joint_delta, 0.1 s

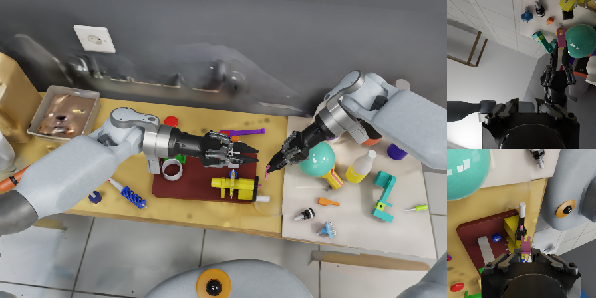R joints 13 28 -70 79 -123 22 71, 431 -210 145, -14 73 -67, -87 24 44, 16. L joints -9 -61 68 -76 95 -3 -62, 414 -150 277, -35 -93 -9, 89 -30 -36, 28. Camera 84 -4 991, 45 -10 -89, -23 -97 0

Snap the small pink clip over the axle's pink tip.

R491504498500502498485484 L500500500500500500500501
